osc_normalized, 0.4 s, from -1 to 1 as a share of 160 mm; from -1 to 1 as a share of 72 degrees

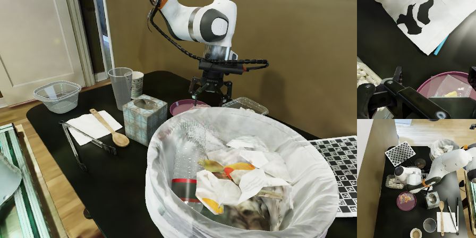R 650 -59 108, -19 -13 -97, -71 71 4, 84. Camera 126 -487 498, 55 62 -56, 76 -64 5

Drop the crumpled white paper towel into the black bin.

[-0.051, -0.409, 0.013, 0.104, -0.075, 0.402, -1.00]
